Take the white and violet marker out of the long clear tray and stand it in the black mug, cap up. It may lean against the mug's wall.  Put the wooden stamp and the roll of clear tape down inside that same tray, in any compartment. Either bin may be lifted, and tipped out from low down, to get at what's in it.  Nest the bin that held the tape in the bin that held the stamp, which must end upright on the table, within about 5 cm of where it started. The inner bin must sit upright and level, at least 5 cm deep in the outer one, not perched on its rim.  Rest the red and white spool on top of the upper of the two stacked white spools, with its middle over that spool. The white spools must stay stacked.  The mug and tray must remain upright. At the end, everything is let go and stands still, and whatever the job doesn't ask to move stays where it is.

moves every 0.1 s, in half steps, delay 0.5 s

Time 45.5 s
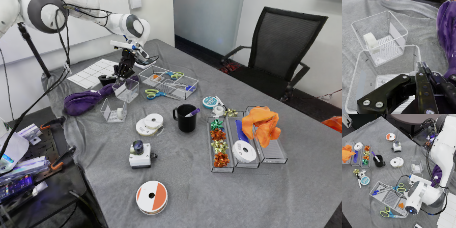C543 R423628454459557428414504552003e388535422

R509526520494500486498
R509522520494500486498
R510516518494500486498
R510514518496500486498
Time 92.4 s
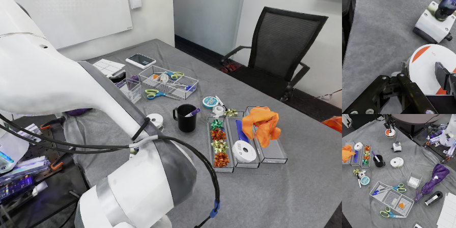C543 R468630317474568568579474556045e409518334

R502506500
R502504498
R504504498
R504504498
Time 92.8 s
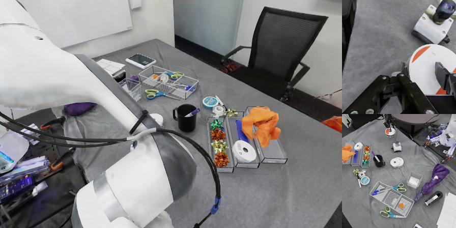C543 R468628317474569568579474556045e409517334

R504504498
R504504498
R504504498
R504504498
R504504498
R504504498
R504502498
R504502498
R504500498
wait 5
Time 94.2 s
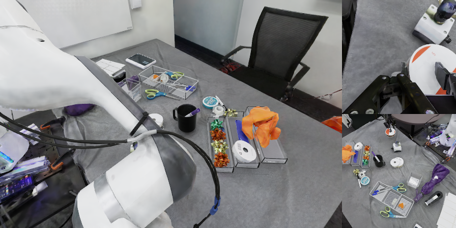C543 R468629317473568568579475556045e409517334

R499468538502490500490
R498438574502478500490
R495426598500472500490
R493424606498468500490
R485430606498470500490
R478448579498478500490
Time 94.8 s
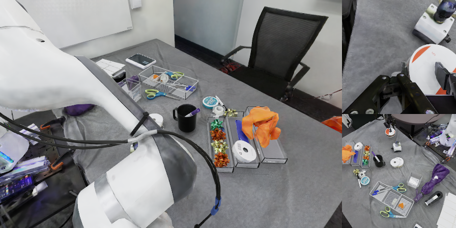C543 R468629317473568568578474557045e409516335

R472462577500480502490
R470470579500480502490
R470474589500476502490
R472478577500480502490
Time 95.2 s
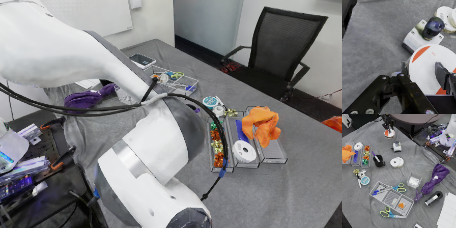C543 R471620331464568563569474568045e408513340

R472480581500476502490
R472484585500476502490
R474486591500472500490
R474488575500478500490
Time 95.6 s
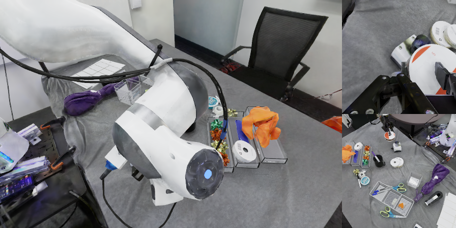C543 R471617342457569559561474575045e408509347

R474488577500476500490
R474490579500476500490
R476490585500472500490
R478490569498476500490
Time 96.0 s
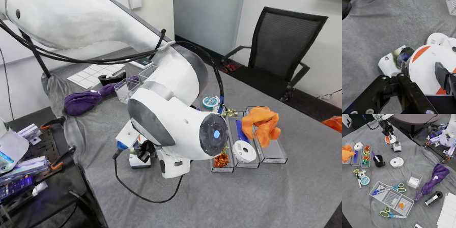C543 R470616355450568554552474581045e408508352

R482500572498476500490
R486508572498474498490
R488518578498472498490
R492520562498478498490
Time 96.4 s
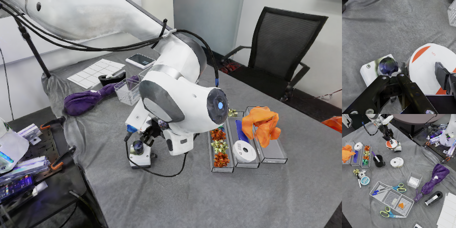C543 R469616367444568548542474587045e408508357

R496538560498478498490
R499552556498478498490
R499560554498478498490
R501552540498482498490
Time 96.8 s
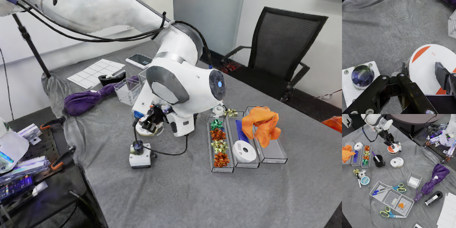C543 R467616379439568541531473591045e408509363

R501552526498486498490
R504550512498488498490
R504548504498490498490
R502540502500492498490
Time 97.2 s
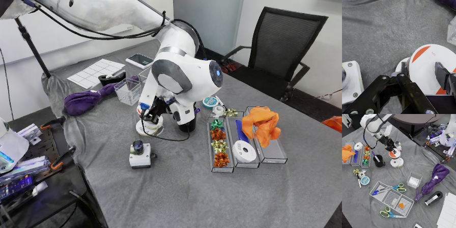C543 R466621390435568535523473594045e409512367

R502536500500492496490
R502530500500494496490
R500526500500494496490
R500526498502494496490
